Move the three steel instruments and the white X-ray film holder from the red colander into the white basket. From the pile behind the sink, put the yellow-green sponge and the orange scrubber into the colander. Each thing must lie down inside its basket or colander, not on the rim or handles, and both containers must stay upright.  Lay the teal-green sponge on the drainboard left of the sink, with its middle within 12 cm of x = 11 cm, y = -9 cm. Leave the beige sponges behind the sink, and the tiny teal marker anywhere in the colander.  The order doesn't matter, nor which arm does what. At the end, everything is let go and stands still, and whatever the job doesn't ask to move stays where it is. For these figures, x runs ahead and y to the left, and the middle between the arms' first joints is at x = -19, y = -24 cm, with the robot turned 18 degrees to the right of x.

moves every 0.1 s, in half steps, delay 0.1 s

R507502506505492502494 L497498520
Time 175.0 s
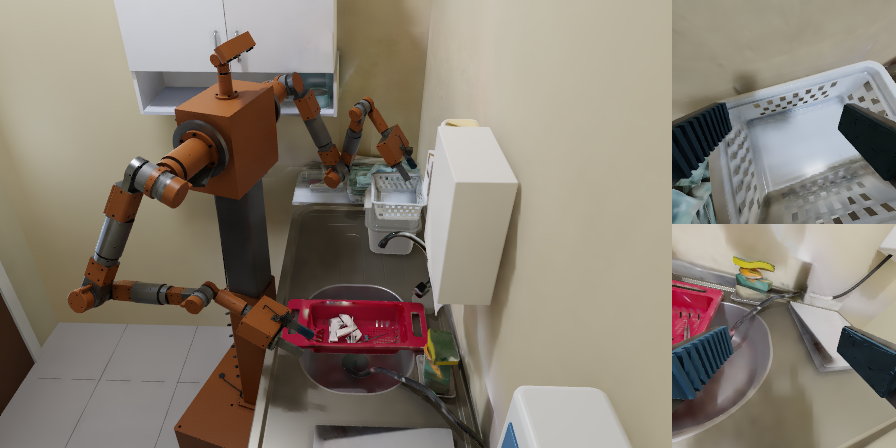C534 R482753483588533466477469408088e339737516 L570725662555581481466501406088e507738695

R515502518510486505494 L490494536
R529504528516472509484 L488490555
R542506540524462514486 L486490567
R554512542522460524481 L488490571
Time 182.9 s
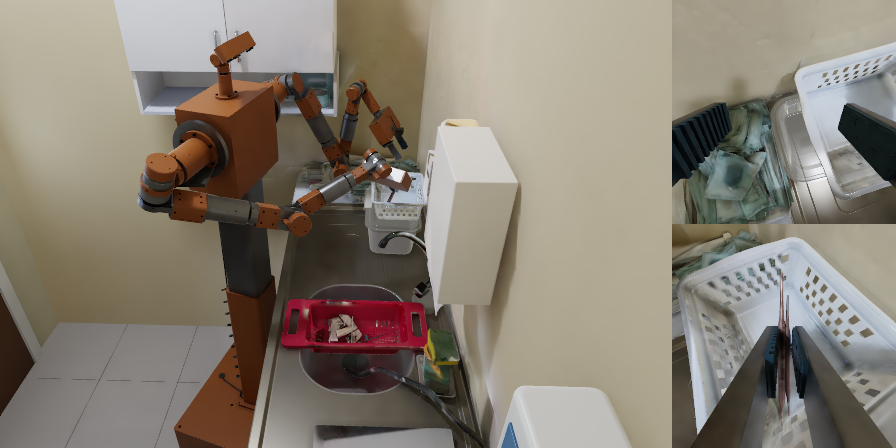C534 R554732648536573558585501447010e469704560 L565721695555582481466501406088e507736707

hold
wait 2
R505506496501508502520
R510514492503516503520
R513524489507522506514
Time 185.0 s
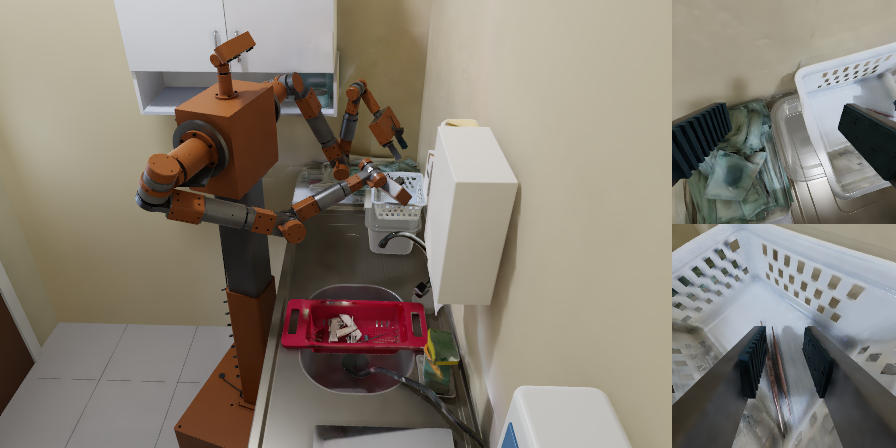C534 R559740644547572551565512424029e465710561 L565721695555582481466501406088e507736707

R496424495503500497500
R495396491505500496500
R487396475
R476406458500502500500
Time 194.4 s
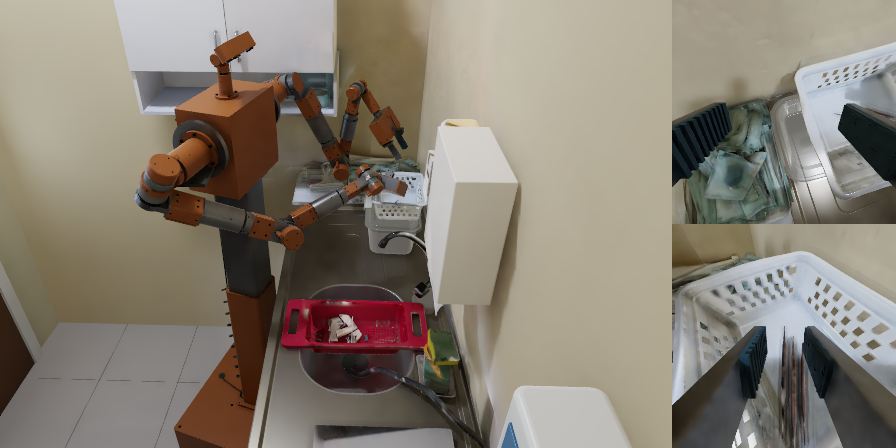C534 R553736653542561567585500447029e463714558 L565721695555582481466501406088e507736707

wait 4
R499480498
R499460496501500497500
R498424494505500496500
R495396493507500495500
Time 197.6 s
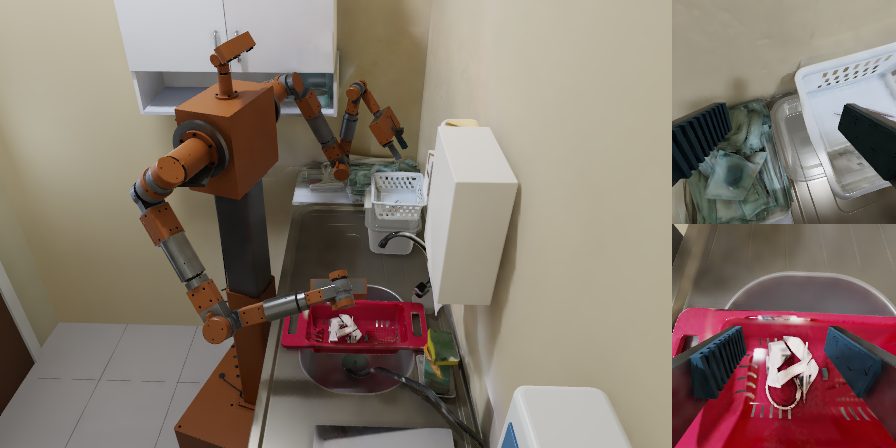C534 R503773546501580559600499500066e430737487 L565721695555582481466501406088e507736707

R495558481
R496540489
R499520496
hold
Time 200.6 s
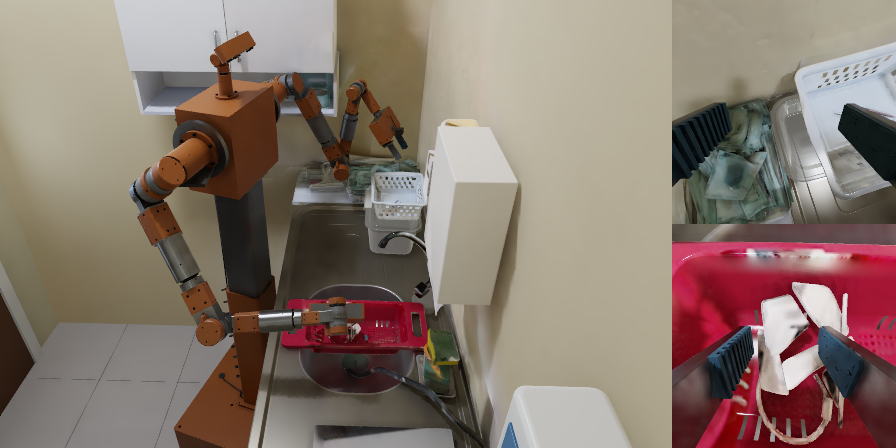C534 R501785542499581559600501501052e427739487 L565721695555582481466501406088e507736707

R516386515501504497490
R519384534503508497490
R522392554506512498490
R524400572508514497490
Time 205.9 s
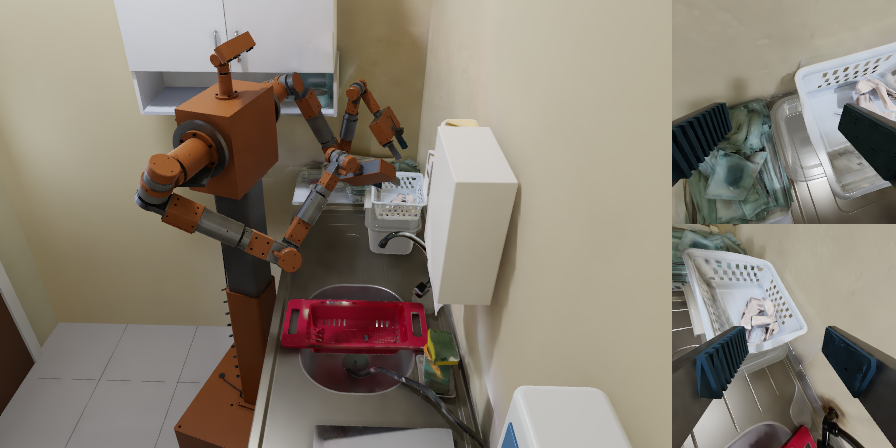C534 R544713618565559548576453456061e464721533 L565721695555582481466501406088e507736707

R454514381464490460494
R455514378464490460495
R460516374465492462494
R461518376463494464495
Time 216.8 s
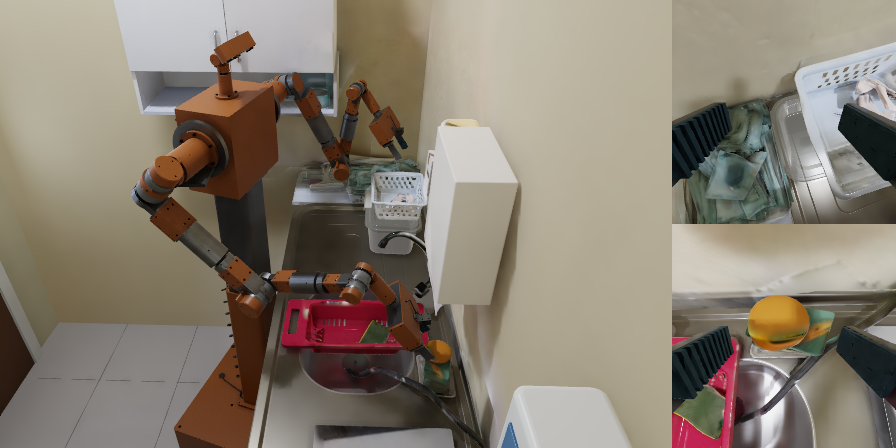C534 R561755486558581498497500400087e453730514 L565721695555582481466501406088e507736707

hold
R517512505
R531524510
R534532511
R532536507
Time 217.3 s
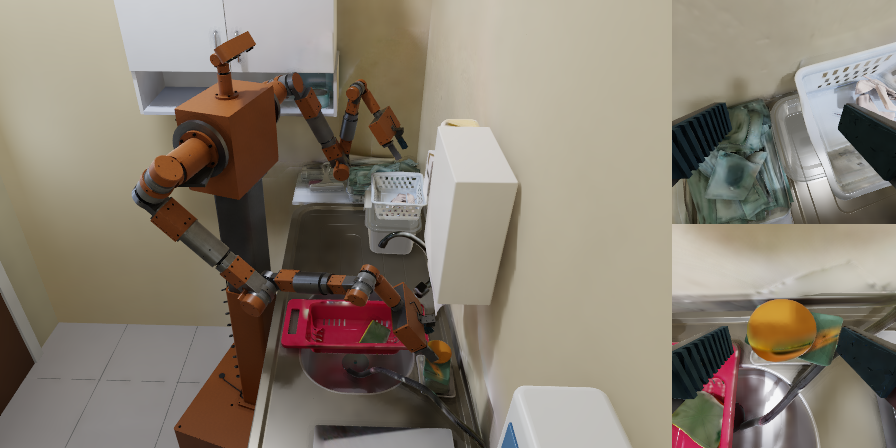C534 R565759487559581498497500400087e454729514 L565721695555582481466501406088e507736707

R525532504
R519526499
R513518500
R508512499
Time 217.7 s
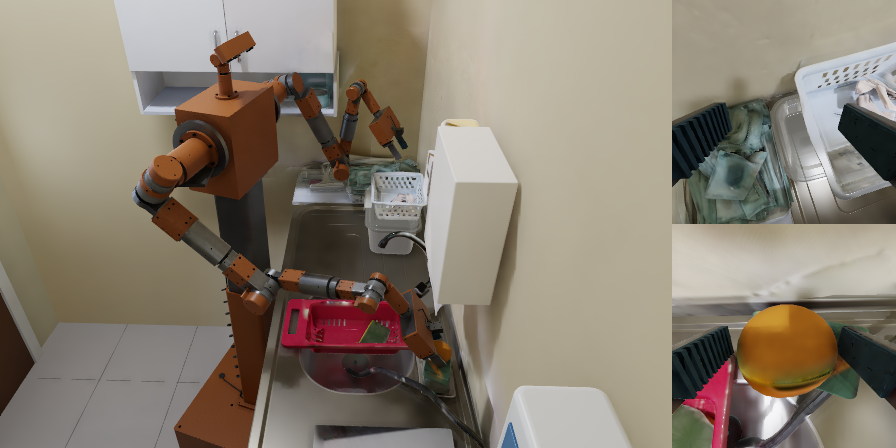C534 R571765488558581498496501400087e456727514 L565721695555582481466501406088e507736707

R504506500502500499460
R500502500502500499460
R500500500500500500460
R500500500500500500460
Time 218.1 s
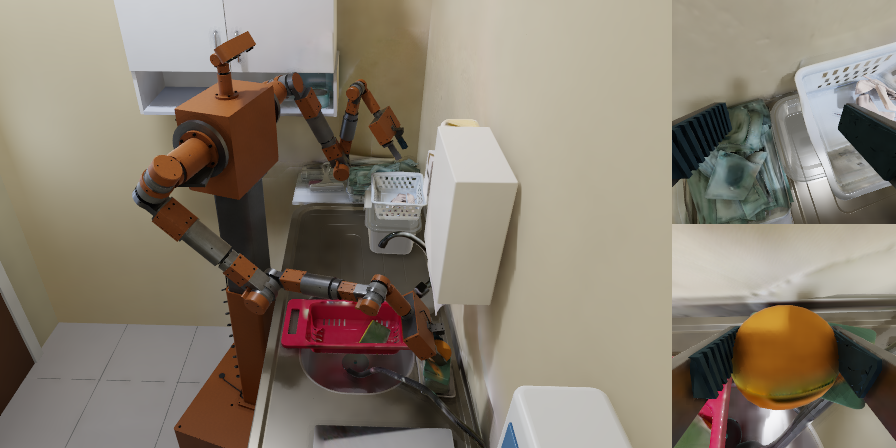C534 R572766488558581498496501400066e457727514 L565721695555582481466501406088e507736707

R500500500500500500460
R500500500500500500460
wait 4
R496492500
R492484501
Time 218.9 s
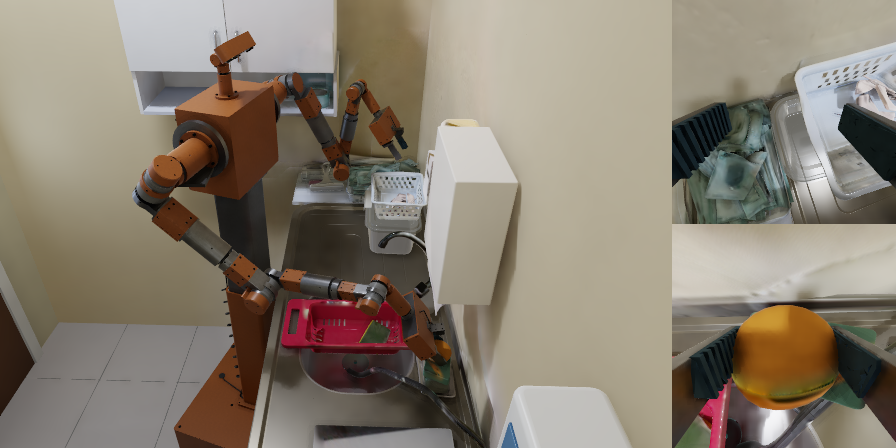C534 R571766488558581498496501400066e457727514 L565721695555582481466501406088e507736707

R482472502
R472464504
R442474517
R413484530
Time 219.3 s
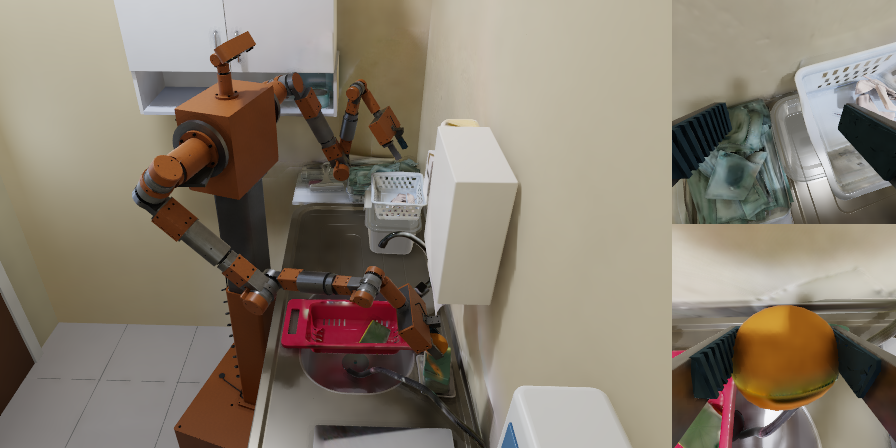C534 R564758488559581498496500400066e453730516 L565721695555582481466501406088e507736707

R401498545499500503490
R397510557498500507490
R402520568499500509490
R405526573502500510490
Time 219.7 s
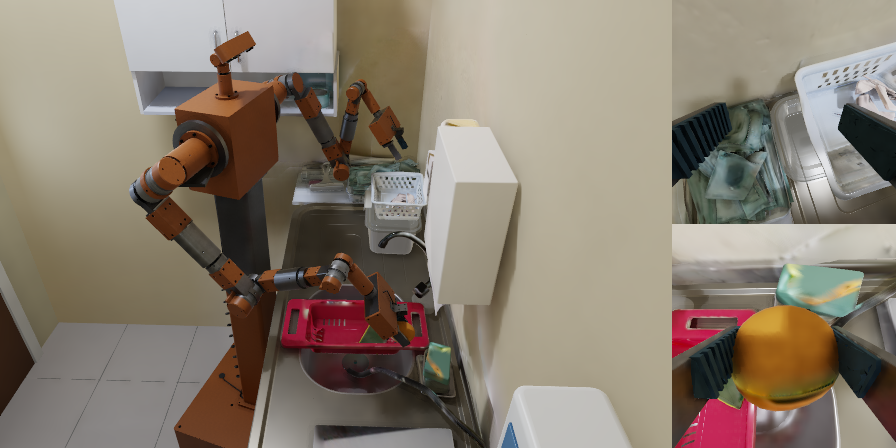C534 R543759501556583498496500400066e440740525 L565721695555582481466501406088e507736707

R407528577502500510490
R406528575500500511490
R406528575500500511490
R406528575500500511490
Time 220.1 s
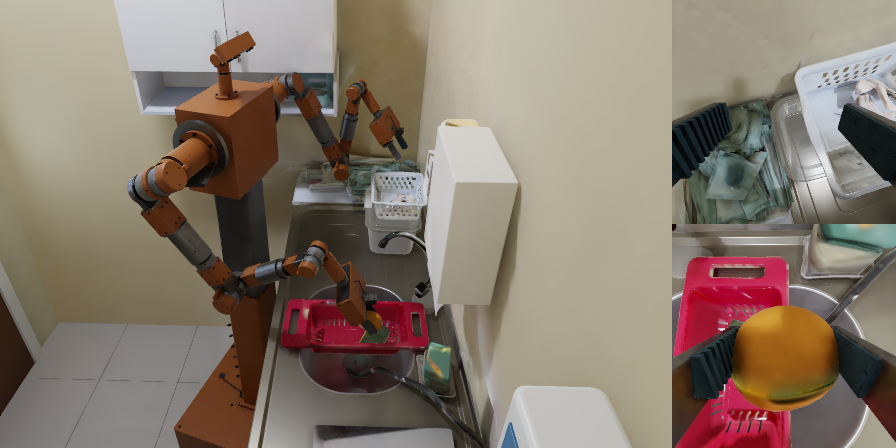C534 R522765517549587498496500400066e425746536 L565721695555582481466501406088e507736707

R408536574500500511490
R412544573502500510490
R433572555501500508490
R454598536500500506490
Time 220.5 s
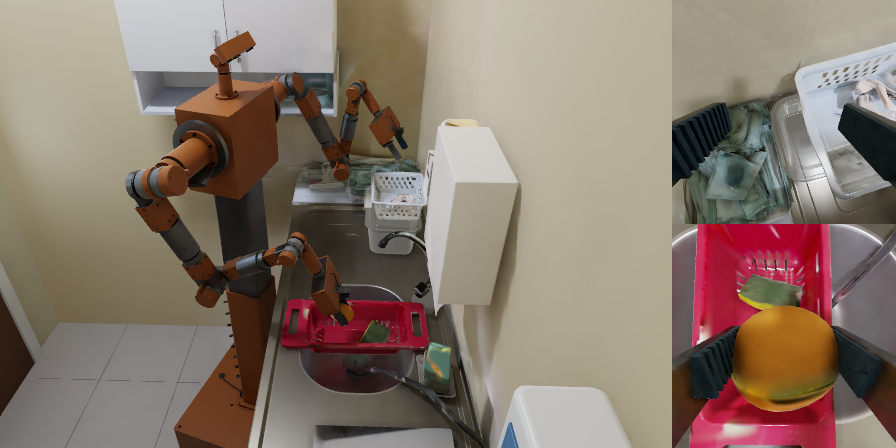C534 R506773530543590498496500400066e411749545 L565721695555582481466501406088e507736707

R472596521
R489584506
R496564500
R494550500
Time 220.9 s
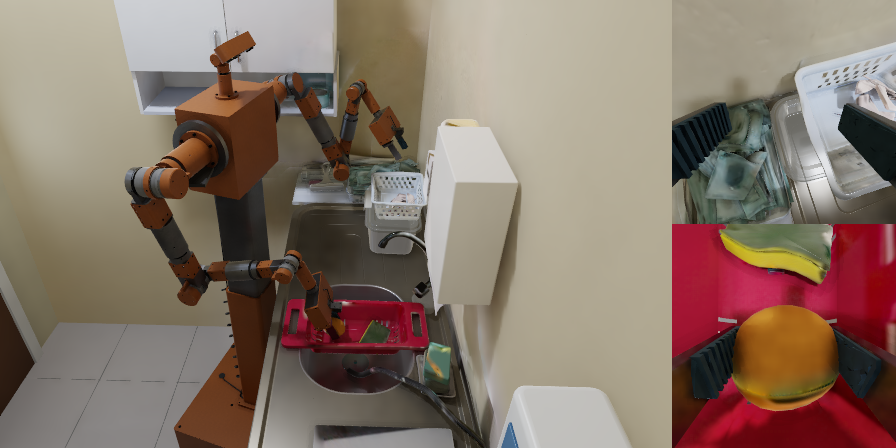C534 R501792534540591498496499400066e398751548 L565721695555582481466501406088e507736707

R496536501
R498528501
R500520500
R498516501
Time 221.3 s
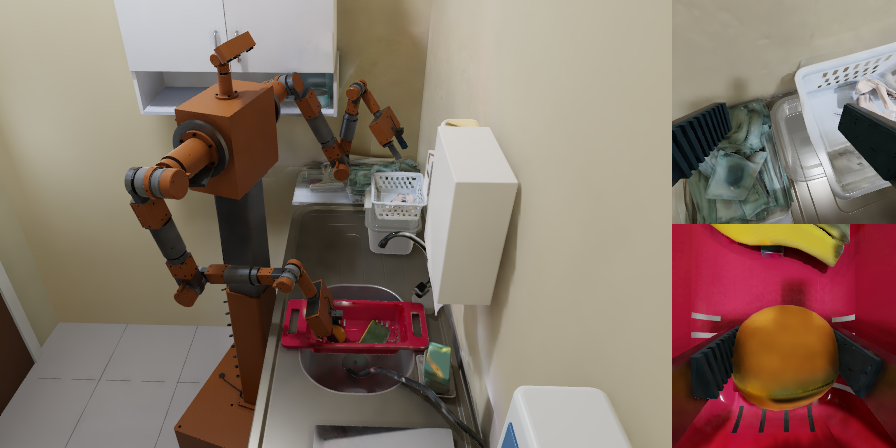C534 R502800533540591498496499400066e396751547 L565721695555582481466501406088e507736707

R501508502500500500523
R501502502500500500523
R500500500500500500518
R500500500500500500505
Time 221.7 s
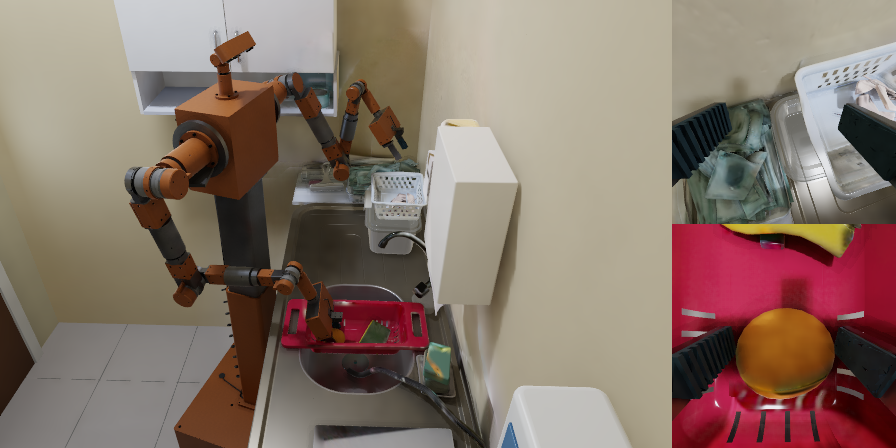C534 R502801534541591498496499400087e396751547 L565721695555582481466501406088e507736707

hold
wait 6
R498482501
R500462500
R501426497
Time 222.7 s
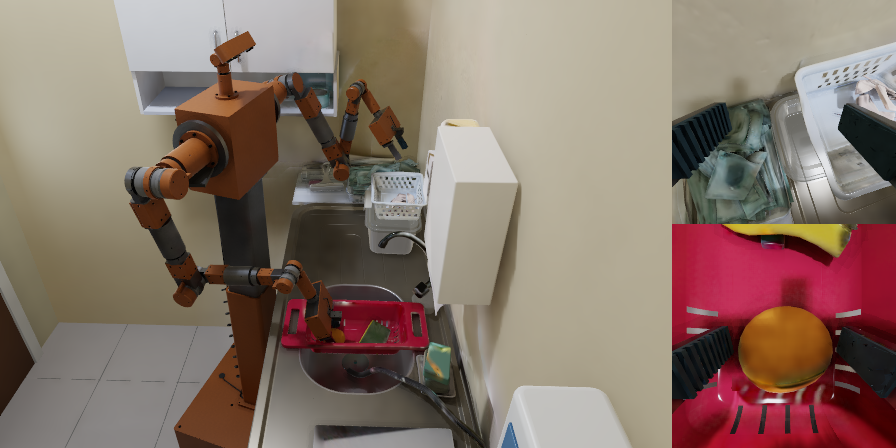C534 R500798534540592498496500400087e398751547 L565721695555582481466501406088e507736707

R499398498502498499500
R514398486497490499500
R526406471491482499500
R547434449485468501500
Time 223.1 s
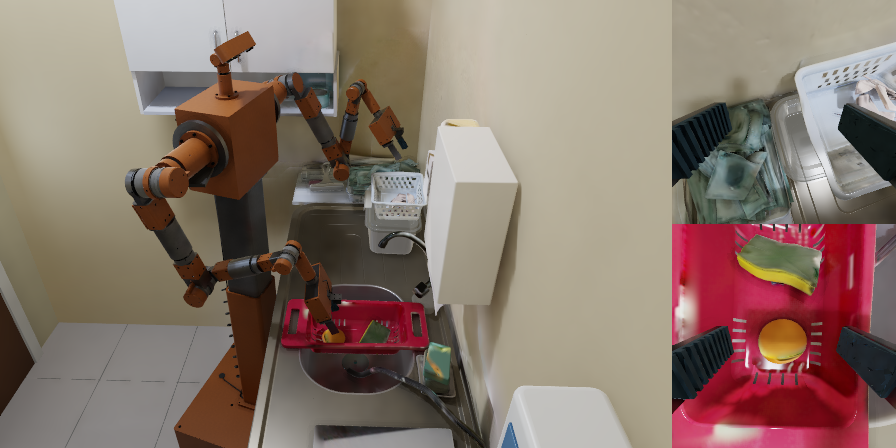C534 R502777532539592499503498400087e408750542 L565721695555582481466501406088e507736707

R563462428480456503500
R566476418475452503500
R568480418475450503500
R568482418476450505500
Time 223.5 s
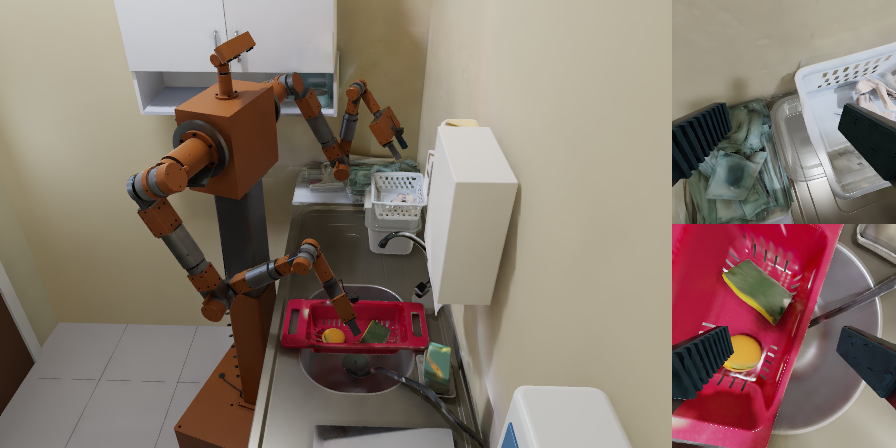C534 R516771516538593498540482410087e424747523 L565721695555582481466501406088e507736707

R567482416476452505500
R566482418476452505500
R566482420475450503500
R566484418475450503500
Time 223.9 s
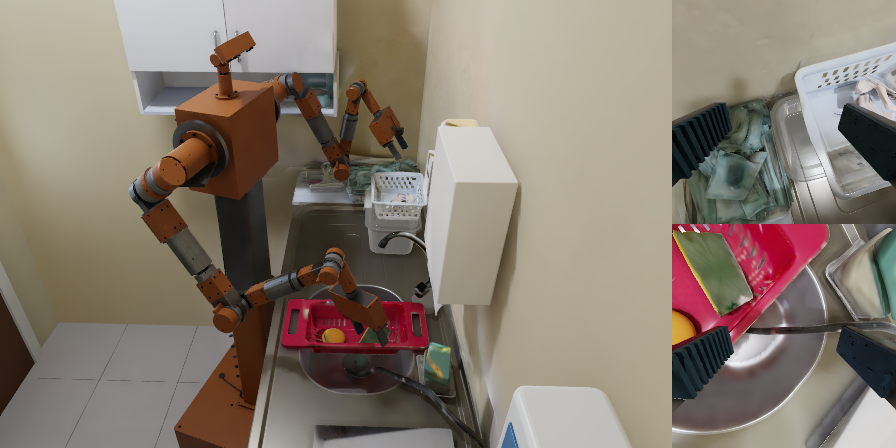C534 R528768502535593496568472433087e436740507 L565721695555582481466501406088e507736707

R565484416474450505500
R575486421479456506500
R588490425481460505500
R583498448488476502500
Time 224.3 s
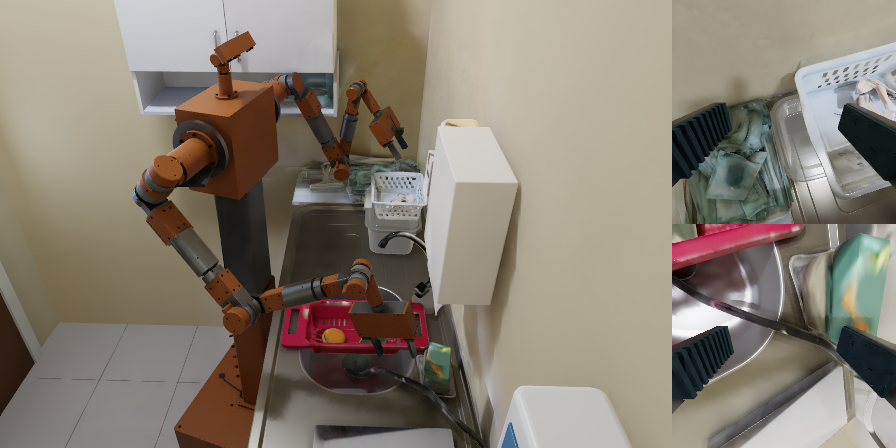C534 R544766485534594493588465468087e447729493 L565721695555582481466501406088e507736707

R577502467496490500500
R555504482
R536504493
R518502498
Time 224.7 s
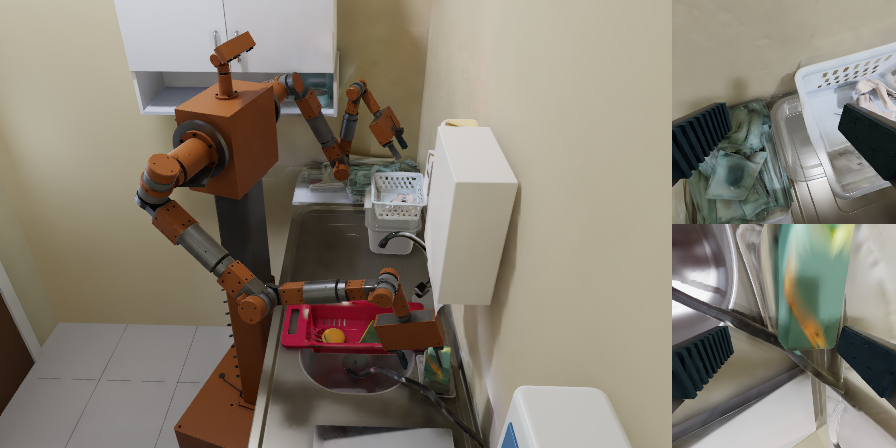C534 R559767478535593492590465476087e458719491 L565721695555582481466501406088e507736707

hold
hold
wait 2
R514504493
R530508489498502501500
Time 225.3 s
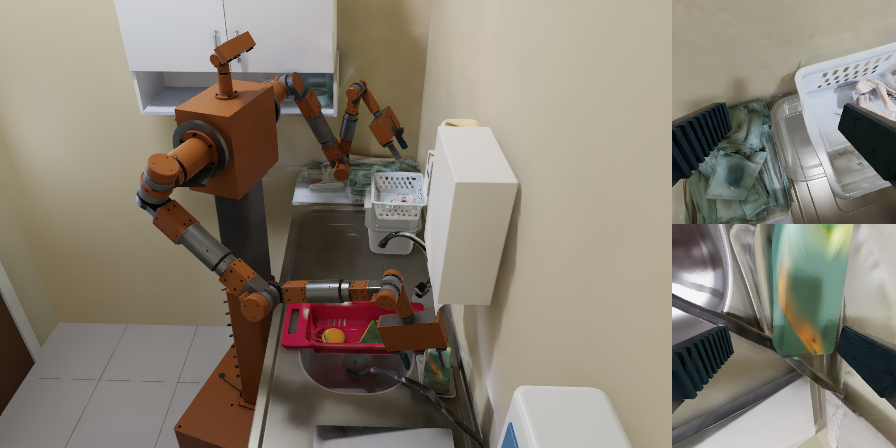C534 R561767477535594493591465477087e459717491 L565721695555582481466501406088e507736707

R531516491
R529520492
R519522493
R510522498
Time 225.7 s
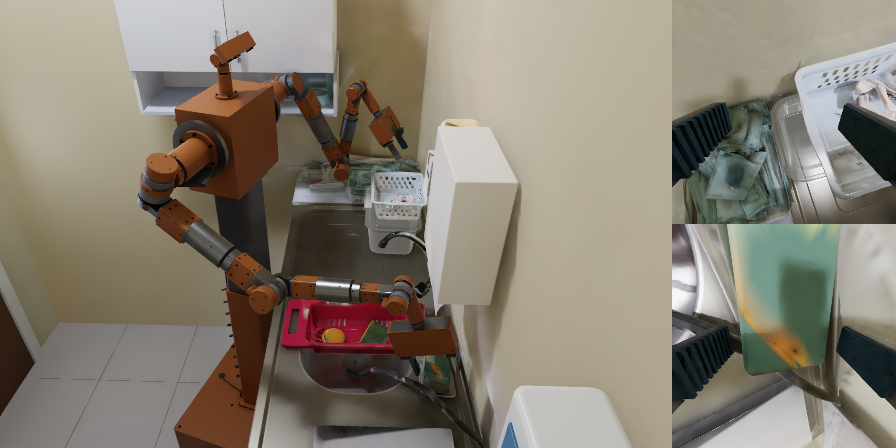C534 R567771475534594492590465476087e464712492 L565721695555582481466501406088e507736707

R506518500
R504512499
R498506501500500500492
R494502502500500500492e499508513
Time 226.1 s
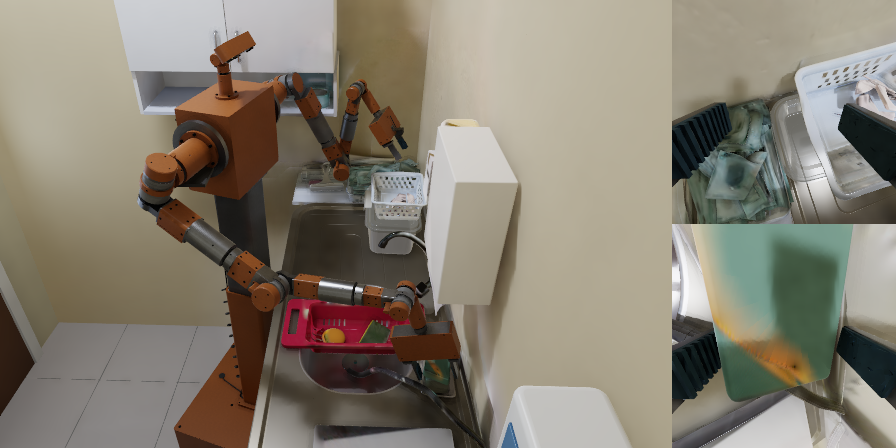C534 R568774475535593492590465476086e465711493 L565721695555582481466501406088e507736707

R494500502500500500488e499508513
R496502506500500500491
R498502501500500500460
R498500501500500500460
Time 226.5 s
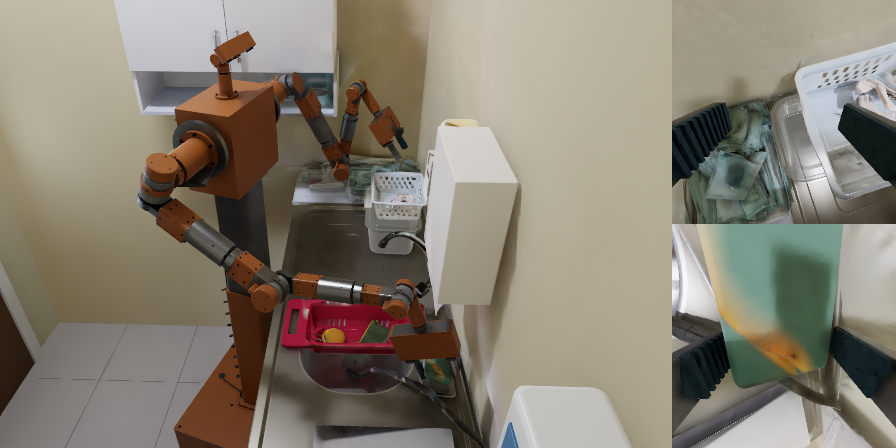C534 R568773475535593491590463477069e465712495 L565721695555582481466501406088e507736707

R498500501500500500460
R500502500501500502460
R500500500501500502460
R498500501500500500467
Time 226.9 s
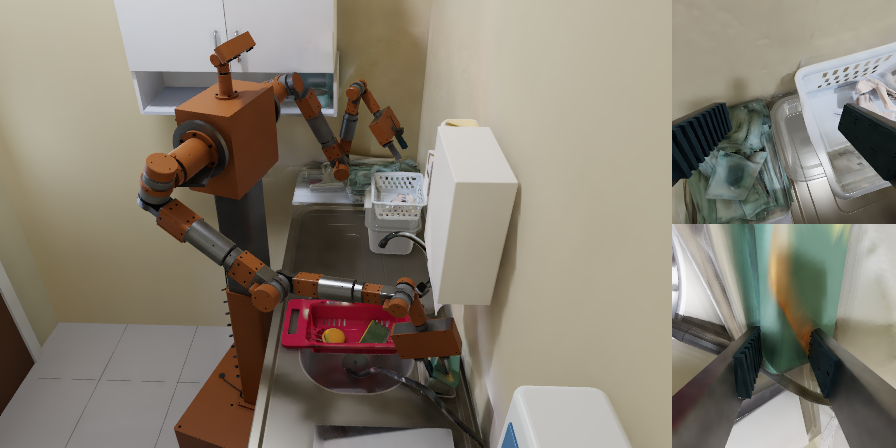C534 R569771475536593491590463477030e465711495 L565721695555582481466501406088e507736707

R498504501500500500470
R498504501500500500474
R497502499500500500474
R497504499501500502475
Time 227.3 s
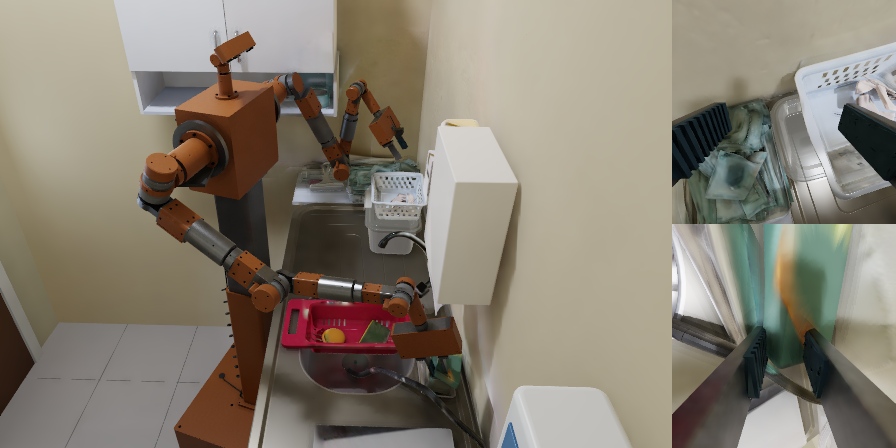C534 R569771475537593491590462478025e465712495 L565721695555582481466501406088e507736707

R498504501
hold
R496502501
hold
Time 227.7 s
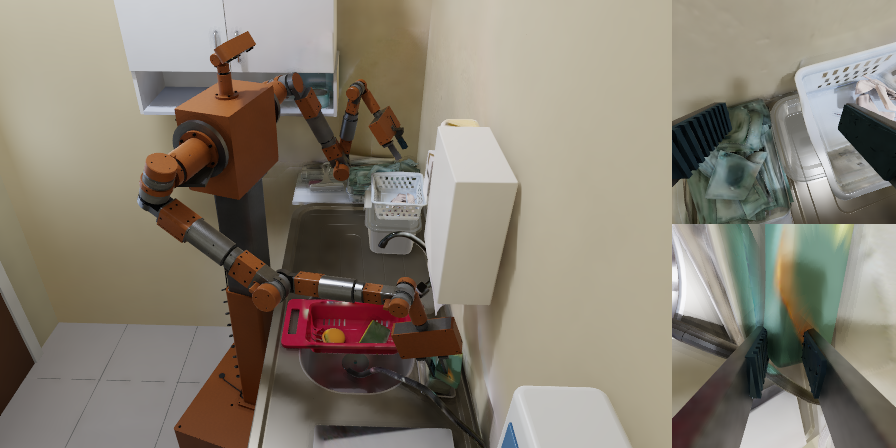C534 R569771475536593492590463478024e466711495 L565721695555582481466501406088e507736707

R498504501
R497504499
hold
hold
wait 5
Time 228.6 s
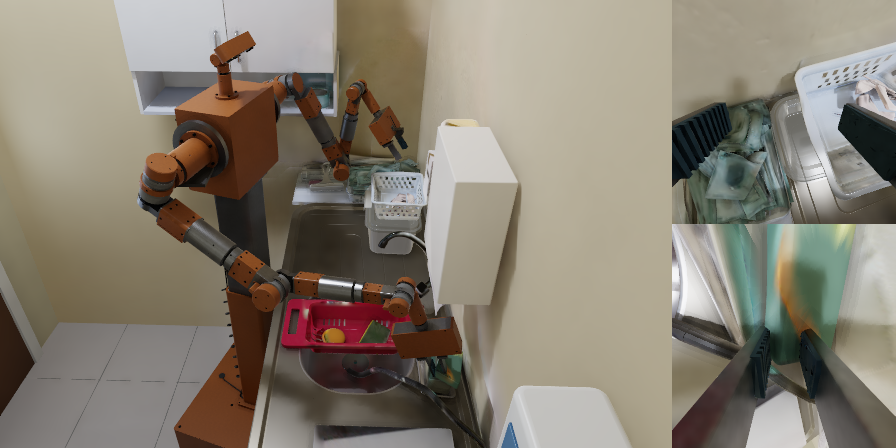C534 R569771475536593492590463478020e465711495 L565721695555582481466501406088e507736707

R498502501500500500514
R496500501
R495500504500502500496
R495498504500502500487
R494494502500500500495
